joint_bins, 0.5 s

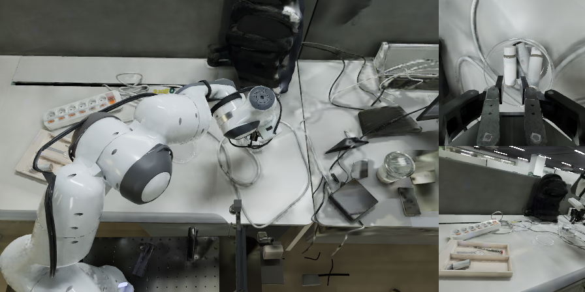R joints -36 42 -8 -96 28 151 42, 543 -501 110, 27 -8 -96, -92 27 -28, 26. Camera -40 -352 1150, 44 -1 -90, 0 -100 1

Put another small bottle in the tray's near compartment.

128 136 129 133 130 131 127 76
